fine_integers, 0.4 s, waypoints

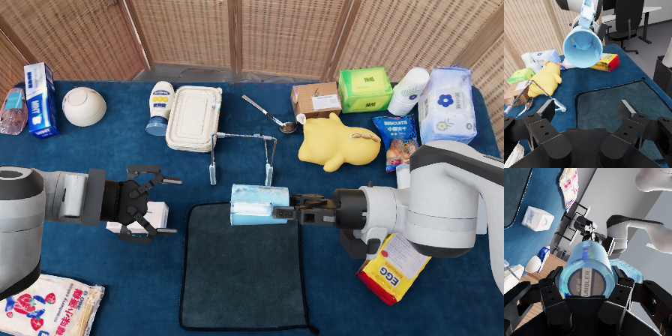R 408 -42 237, -8 100 0, -50 -4 86, 64. L 397 153 205, 11 -92 -38, -98 -4 -20, 85. Camera 235 -4 841, 38 3 -93, 10 -99 1
40788,-4223,23747,-6008,19314,19710,6434,39726,15343,20535,14631,-16138,12015,8499

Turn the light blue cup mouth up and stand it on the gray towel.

40792,-4227,23747,-6005,19313,19712,2474,39723,10133,23490,11406,-13663,14546,8500
